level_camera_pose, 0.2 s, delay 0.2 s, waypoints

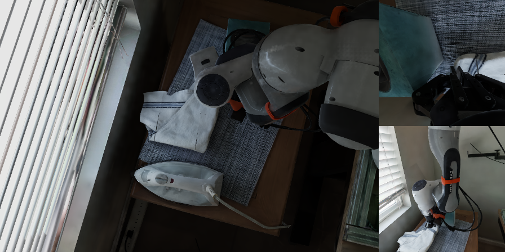R 67 1295 324, 6 95 30, -40 30 -87, 9. Camera 1343, 0 99 15, 100 0 0
R517824331506595530460530413009

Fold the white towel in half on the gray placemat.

R517824331506595530461530413000
